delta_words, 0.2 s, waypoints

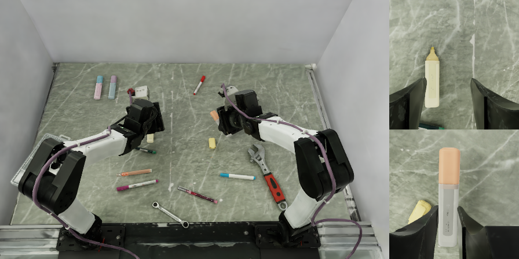R 130 885 562, -43 70 57, 84 9 54, 23. L -128 867 563, 10 58 81, 97 -23 5, 57. Camera 950, 2 85 52, 100 -3 0

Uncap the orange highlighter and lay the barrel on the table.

R left 22 up 40 away 3 tipnear 2 cw 2 tipleft 14 close 23 L right 10 up 10 away 2 tipaway 2 ccw 1 tipright 14 open 1
